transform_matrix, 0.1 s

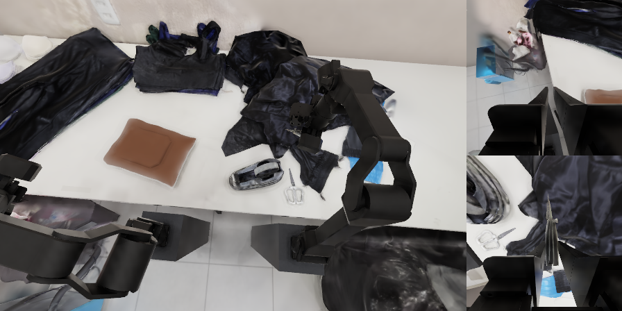R 355 -229 107, 2 0 -100, 96 -29 2, 17. L 52 493 229, 10 49 -87, 98 -19 0, 9. Camera 39 -2 667, 36 2 -93, 9 -100 1
right matrix: 0.290 0.957 0.017 0.355 0.957 -0.290 -0.004 -0.229 0.001 0.017 -1.000 0.107; gripper: 0.017
left matrix: 0.168 0.981 0.099 0.052 0.849 -0.195 0.490 0.493 0.500 0.001 -0.866 0.229; gripper: 0.009

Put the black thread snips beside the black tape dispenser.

right matrix: 0.249 0.968 0.017 0.350 0.969 -0.249 -0.003 -0.217 0.001 0.017 -1.000 0.106; gripper: 0.010
left matrix: 0.168 0.981 0.099 0.052 0.849 -0.195 0.491 0.493 0.500 0.002 -0.866 0.229
